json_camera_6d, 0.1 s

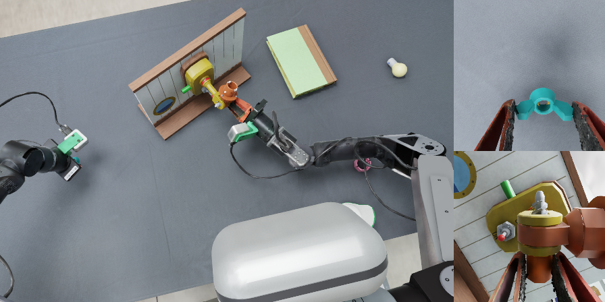R 12 -132 922, -76 -64 8, 33 -50 -80, 18. L -424 29 986, 3 5 100, 73 68 -5, 43. Camera 1029, 0 -27 -96
{"right": {"position": [0.012, -0.132, 0.922], "rotation": [-0.556, 0.583, -0.592, 0.330, -0.498, -0.802], "gripper": 0.018}, "left": {"position": [-0.424, 0.029, 0.986], "rotation": [0.678, -0.735, 0.015, 0.735, 0.676, -0.053], "gripper": 0.043}}

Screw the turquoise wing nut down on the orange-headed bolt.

{"right": {"position": [0.012, -0.132, 0.922], "rotation": [-0.557, 0.583, -0.591, 0.330, -0.498, -0.802], "gripper": 0.000}, "left": {"position": [-0.402, 0.019, 0.975], "rotation": [0.503, -0.862, -0.065, 0.862, 0.505, -0.036], "gripper": 0.022}}
